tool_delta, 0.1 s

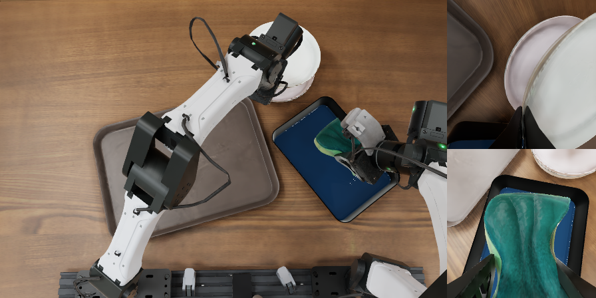R 249 765 240, -45 81 38, 66 2 75, 50. L 86 793 410, 15 94 31, 43 -34 83, 3. Camera 890, -1 95 30, 100 1 0

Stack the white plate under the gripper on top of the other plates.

R477503530500500500497 L500495510505500500497
